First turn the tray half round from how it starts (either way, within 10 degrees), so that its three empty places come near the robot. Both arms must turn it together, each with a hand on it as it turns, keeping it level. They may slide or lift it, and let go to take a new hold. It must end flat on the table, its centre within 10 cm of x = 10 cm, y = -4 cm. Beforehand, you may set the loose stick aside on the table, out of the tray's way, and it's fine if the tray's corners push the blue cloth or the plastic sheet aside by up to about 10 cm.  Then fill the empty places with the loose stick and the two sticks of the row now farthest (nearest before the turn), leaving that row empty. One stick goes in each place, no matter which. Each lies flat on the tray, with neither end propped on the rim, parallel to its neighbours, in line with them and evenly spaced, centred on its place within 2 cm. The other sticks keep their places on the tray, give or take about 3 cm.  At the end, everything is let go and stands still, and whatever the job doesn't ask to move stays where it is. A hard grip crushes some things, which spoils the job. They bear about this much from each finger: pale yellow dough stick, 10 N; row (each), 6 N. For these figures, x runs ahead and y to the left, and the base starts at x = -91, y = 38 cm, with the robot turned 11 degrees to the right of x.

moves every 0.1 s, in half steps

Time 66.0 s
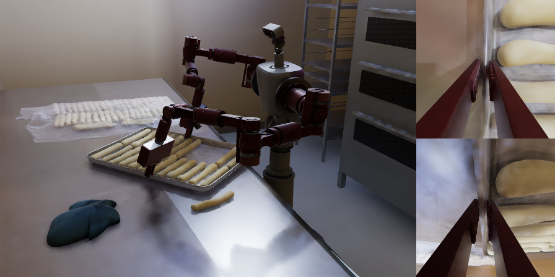C520 R470685763475596514450500413009e471596840 L436686651468593516551503586010e534615586 E500528

R471498504500488502492 L518496492500486500490
R471498504500488500492 L517496489500488500490
R471498504500488500492 L517498489502488500490
R471498502498488502492 L517498489502486500490
R482498500498494502492 L511496494500492502490
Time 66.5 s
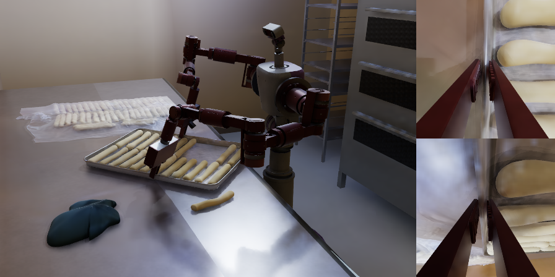C520 R463685765474596511460500408009e471596845 L441687649467593513542503591010e537615582 E500528

R481498502500494502492 L511496496500492502490
R473498500500490500492 L515496495500488500490
R469496499500488500492 L518496494500486500490
R471498502500488502492 L518496494500486500490
R471498502500488502492 L520496494500486500490
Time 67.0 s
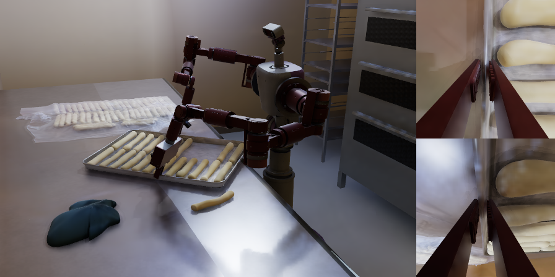C520 R457685765473596509469500405009e472596848 L446686648466594509533503594010e539614580 E500528

R469498501500488502492 L520498494500486502490
R482498500500494500492 L511496496500492502490
R482498498500494500492 L511496498500492500490
R474496498500490502492 L516496500500490500490
R469496499500488502492 L518496500500488502490
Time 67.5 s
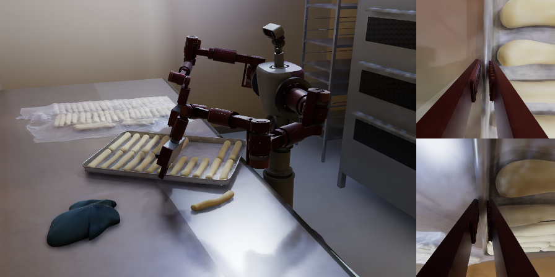C520 R450685765472596506477500403009e472597850 L450686648465594506524503597010e540614579 E500528

R470498498500488502492 L519498498500486502490
R470498498500488502492 L519498498500486500490
R469498499500488500492 L519496498500488500490
R480498500500494500492 L511496498500492502490
R482496498498494502492 L510496500500492502490
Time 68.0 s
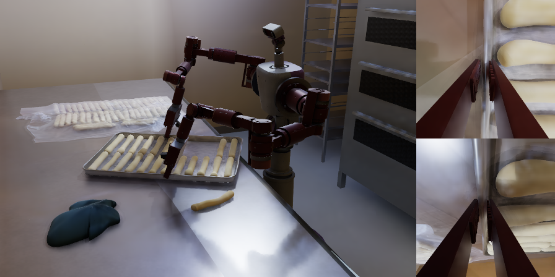C520 R444685765472596504486500401009e472597851 L455686648465593502516503599010e541614578 E500528

R474496496498490502492 L516496503500488500490
R470496498500488502492 L518498504500488500490
R470498498500488502492 L518498502500488502490
R470498498500488500492 L518496502500486502490
R470496496500488500492 L518496504500486502490e500514502
